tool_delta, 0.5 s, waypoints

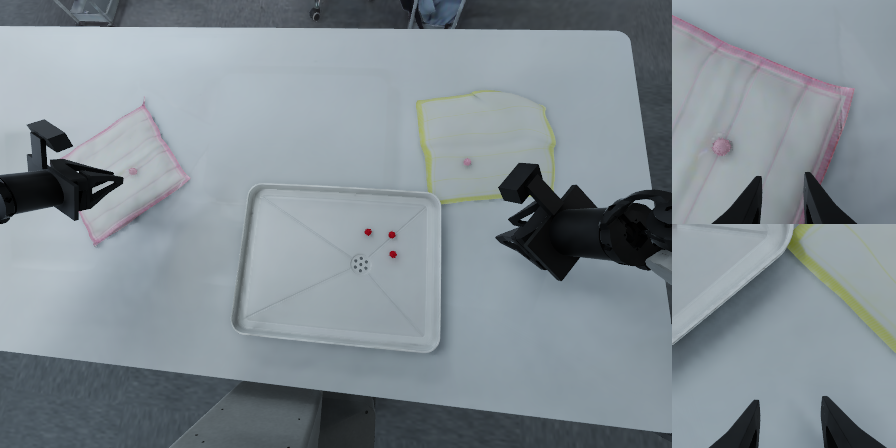R 244 427 70, -22 96 19, 67 1 74, 34. L -457 446 181, 27 83 49, 85 4 -53, 22. Camera 541, -7 98 19, 100 7 0

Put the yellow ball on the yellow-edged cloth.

R480519492499500501501 L467422486494471515501
